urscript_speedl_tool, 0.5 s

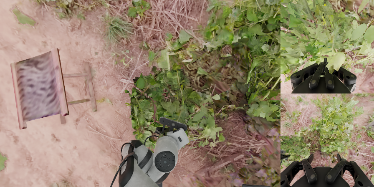R 496 513 -156, 3 88 47, 100 -4 2, 90. L 1 936 -183, 4 99 12, 95 0 -30, 0. Camera 1033, -16 99 0, 99 16 0

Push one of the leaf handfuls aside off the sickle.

speedl(in_tool([0.000, 0.000, 0.000, 0.00, 0.00, 0.00]), a=5) # right
rq_move(0) # right
speedl(in_tool([-0.045, 0.065, -0.062, -0.04, -0.11, 0.54]), a=5) # left
rq_move(254) # left
